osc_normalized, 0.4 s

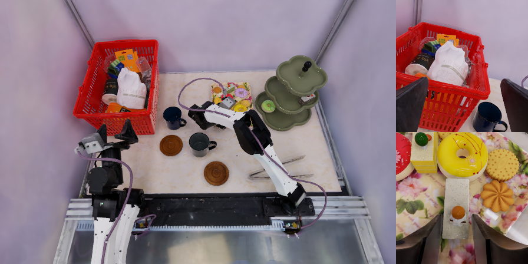R 428 -89 33, 59 -69 -42, -76 -65 1, 35. L 206 323 345, 94 15 31, 7 -97 25, 86. Camera -170 27 954, 49 3 -87, 0 -100 -4

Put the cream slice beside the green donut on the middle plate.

[0.000, 0.000, 0.000, 0.000, 0.000, 0.000, 0.37, 0.000, 0.000, 0.000, 0.000, 0.000, 0.000, -1.00]
